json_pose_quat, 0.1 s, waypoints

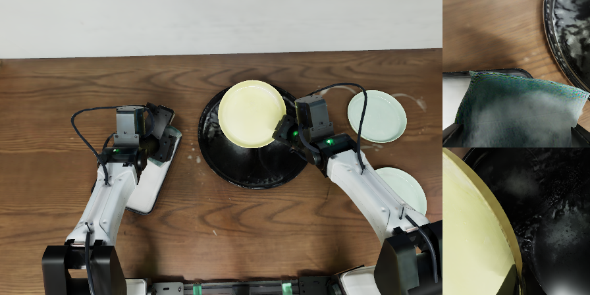R 411 -124 137, 55 23 -80, -28 -86 -44, 4. L 402 194 126, 54 -25 -80, -43 -90 0, 58. Camera 70 56 909, 35 -2 -94, -4 -100 1
{"right": {"position": [0.411, -0.124, 0.137], "rotation": [0.180, -0.928, 0.200, -0.259], "gripper": 0.004}, "left": {"position": [0.402, 0.194, 0.126], "rotation": [0.068, 0.926, -0.208, 0.308], "gripper": 0.058}}

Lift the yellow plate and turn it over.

{"right": {"position": [0.414, -0.128, 0.145], "rotation": [0.165, -0.935, 0.089, -0.302], "gripper": 0.000}, "left": {"position": [0.396, 0.240, 0.130], "rotation": [0.054, 0.932, -0.142, 0.330], "gripper": 0.019}}
